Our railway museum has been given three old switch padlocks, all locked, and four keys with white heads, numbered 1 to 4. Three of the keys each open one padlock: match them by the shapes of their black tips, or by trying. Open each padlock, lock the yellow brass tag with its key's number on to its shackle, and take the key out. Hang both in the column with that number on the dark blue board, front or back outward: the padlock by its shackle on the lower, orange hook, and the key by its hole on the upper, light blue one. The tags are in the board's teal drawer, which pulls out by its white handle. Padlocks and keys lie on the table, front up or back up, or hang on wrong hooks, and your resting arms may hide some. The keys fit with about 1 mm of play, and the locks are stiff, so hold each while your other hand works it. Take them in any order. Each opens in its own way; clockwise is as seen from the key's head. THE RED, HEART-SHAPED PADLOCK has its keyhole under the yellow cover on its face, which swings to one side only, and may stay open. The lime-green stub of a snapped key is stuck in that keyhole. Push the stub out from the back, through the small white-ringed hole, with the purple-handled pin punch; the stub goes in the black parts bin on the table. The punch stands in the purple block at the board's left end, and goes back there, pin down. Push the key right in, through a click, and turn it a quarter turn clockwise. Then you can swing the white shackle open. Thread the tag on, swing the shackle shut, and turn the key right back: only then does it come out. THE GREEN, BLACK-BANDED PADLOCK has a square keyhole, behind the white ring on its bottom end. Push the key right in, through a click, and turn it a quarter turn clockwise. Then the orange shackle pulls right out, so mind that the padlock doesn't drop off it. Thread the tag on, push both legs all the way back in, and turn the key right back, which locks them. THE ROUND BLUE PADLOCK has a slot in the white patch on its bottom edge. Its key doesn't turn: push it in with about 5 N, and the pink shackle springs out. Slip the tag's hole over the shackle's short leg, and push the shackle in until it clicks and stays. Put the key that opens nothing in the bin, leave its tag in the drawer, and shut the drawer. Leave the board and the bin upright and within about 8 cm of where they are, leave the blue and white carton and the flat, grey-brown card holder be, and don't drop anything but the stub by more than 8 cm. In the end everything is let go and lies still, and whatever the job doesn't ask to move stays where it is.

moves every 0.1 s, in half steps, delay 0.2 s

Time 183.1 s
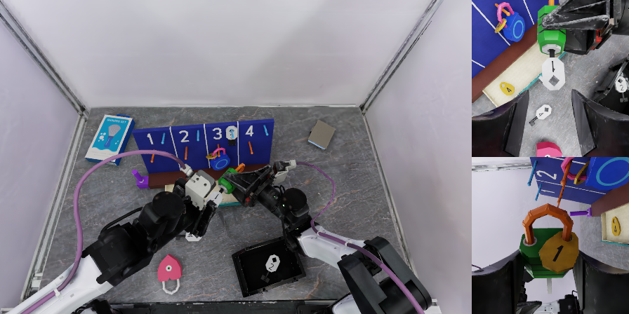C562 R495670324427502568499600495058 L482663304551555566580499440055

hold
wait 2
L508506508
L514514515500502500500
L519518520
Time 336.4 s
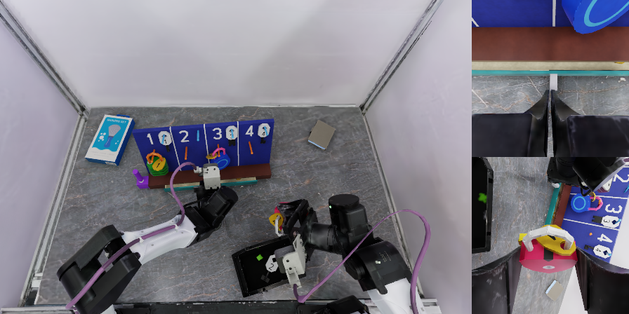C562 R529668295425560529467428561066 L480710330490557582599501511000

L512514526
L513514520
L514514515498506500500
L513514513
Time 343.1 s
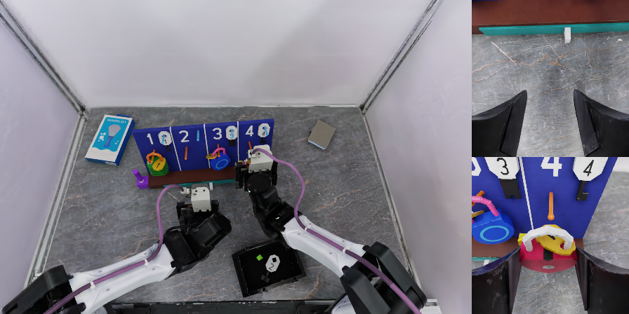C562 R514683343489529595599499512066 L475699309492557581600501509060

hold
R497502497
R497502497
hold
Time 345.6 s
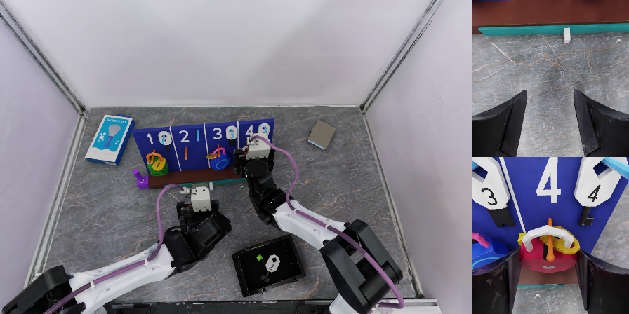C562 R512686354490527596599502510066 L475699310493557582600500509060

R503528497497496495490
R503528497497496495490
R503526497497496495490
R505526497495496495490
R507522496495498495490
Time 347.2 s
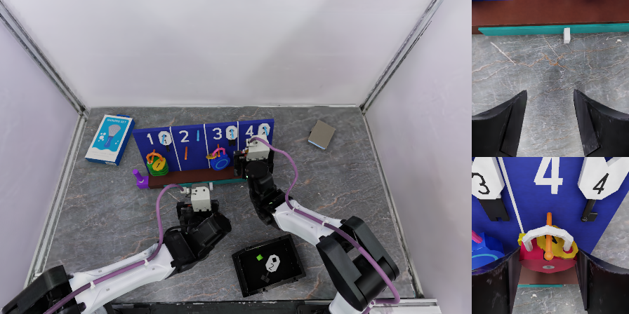C562 R512689354489529595599500512066 L475699310493557582600500509060

R501506498
R501508496
R501508496
R501508496
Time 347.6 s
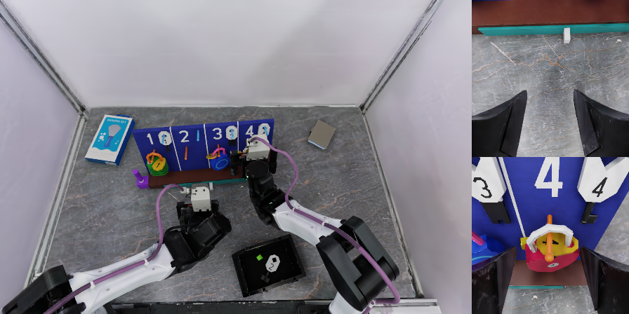C562 R512689354489528595599500512086 L475699310493557582600500509060

R501506496
R501504498
hold
hold
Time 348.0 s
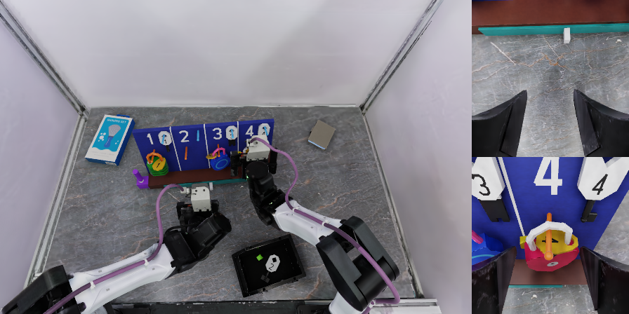C562 R512689354489528595599500512086 L475699310493557582600500509060

R502494475
R505486450
R510474428
R507452422
R512450446505508505495
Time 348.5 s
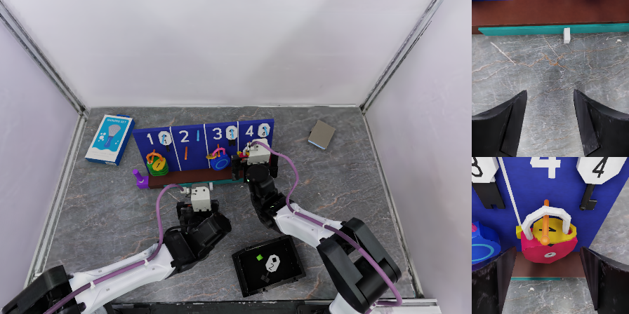C562 R513691347488531594599498513086 L475699310493557582600500509060

R519468469503514503495
R524492470500516502500
R524506460498512499500
R517502451498508499500
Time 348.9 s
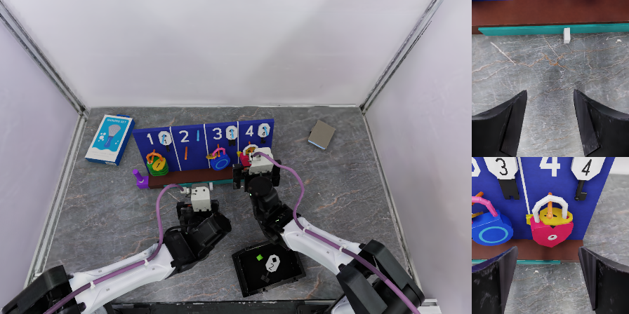C562 R514685342490528596599499511081 L475699310493557582600500509060

R512488462500506502500
R506480472503506503500
R505486476501504504500
R502492475
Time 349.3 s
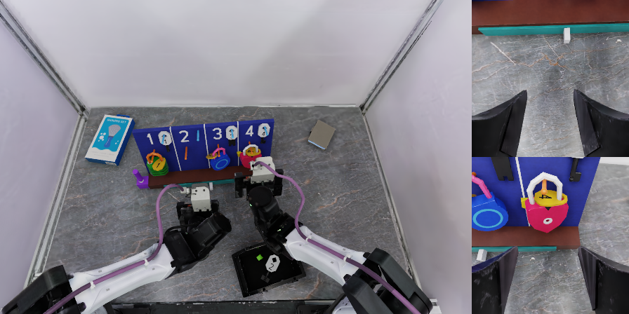C562 R516686335491529595599498510081 L475699310493557582600500509060

R502492475500500502500
R501490477
R501490477500500502500
R500488482
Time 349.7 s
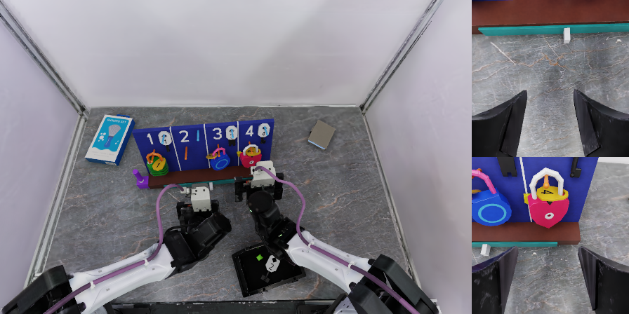C562 R515686332490529595599498511081 L475699310493557582600500509060

R503490487
R504492493
R505494495
R505496495
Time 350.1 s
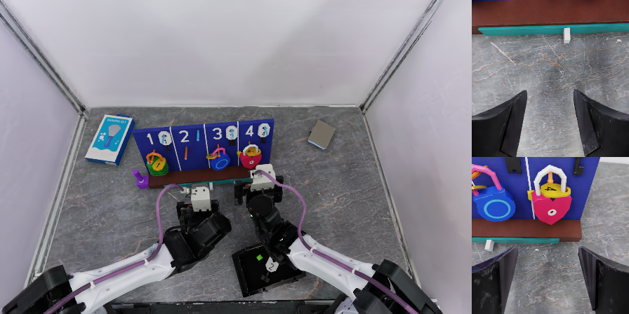C562 R515686330489529595599498512081 L475699310493557582600500509060

R505496495
R505494495
R503496497
hold
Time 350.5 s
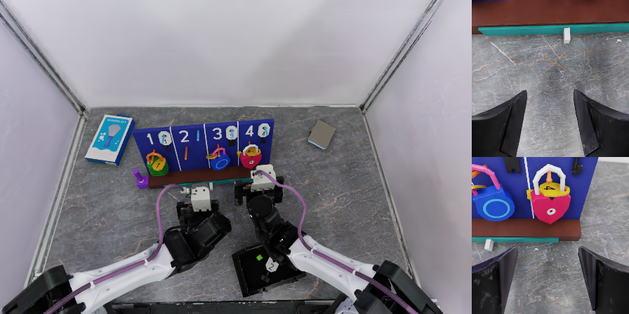C562 R515685330490529595599499511081 L475699310493557582600500509060

hold
hold
hold
hold
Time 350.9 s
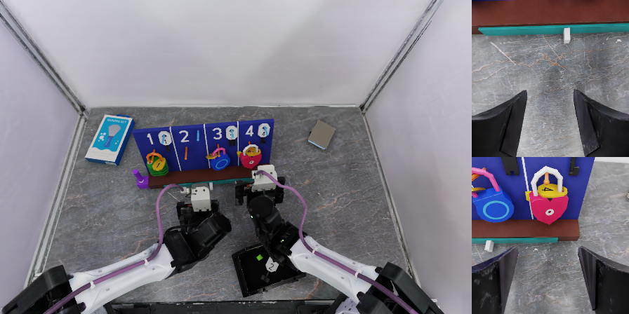C562 R515685330490529595599499510081 L475699310493557582600500509060

hold
hold
hold
hold
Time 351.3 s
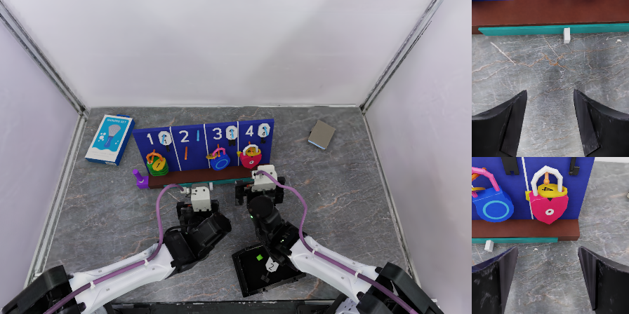C562 R515685329490529595599499510081 L475699310493557582600500509060

hold
hold
hold
hold
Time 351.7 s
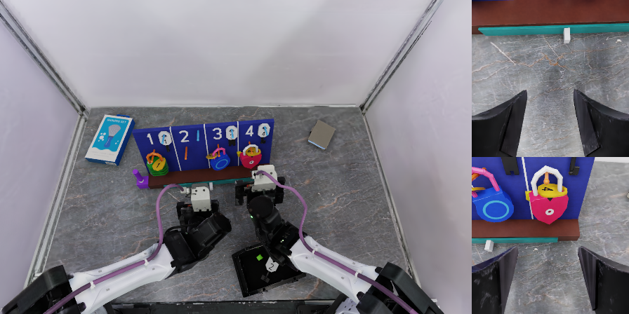C562 R515685329490529595599499510081 L475699310493557582600500509060

hold
hold
hold
hold
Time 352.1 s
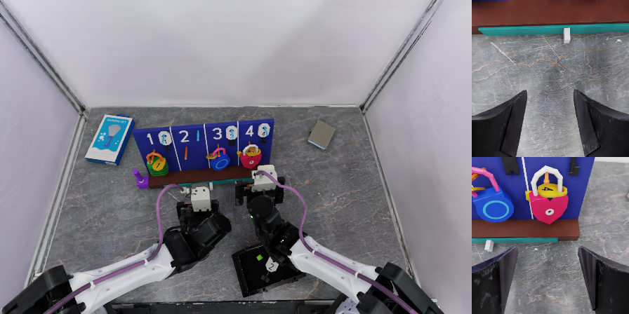C562 R515685329490529595599499510081 L475699310493557582600500509060

done
